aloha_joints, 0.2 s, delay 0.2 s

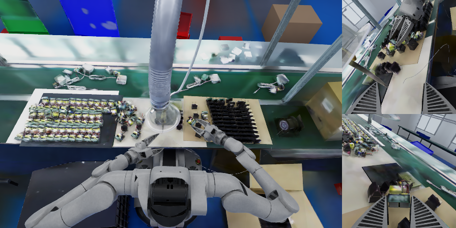R joints -121 -63 8 -123 24 -3 18, 486 -164 90, 68 61 -40, 73 -57 37, 43. L joints 149 57 -17 -152 6 13 -14, 338 64 115, 63 -63 -46, -74 -32 -59, 82. Camera -191 9 1245, 54 -1 -84, 1 -100 2
[2.600, 1.002, -0.290, -2.661, 0.097, 0.222, -0.240, 0.69, -2.108, -1.094, 0.136, -2.146, 0.422, -0.059, 0.323, 0.36]

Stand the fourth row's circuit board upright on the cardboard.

[2.692, 0.860, -0.392, -2.699, -0.046, 0.264, -0.279, 0.73, -1.938, -1.005, 0.067, -2.236, 0.617, -0.419, 0.131, 0.31]
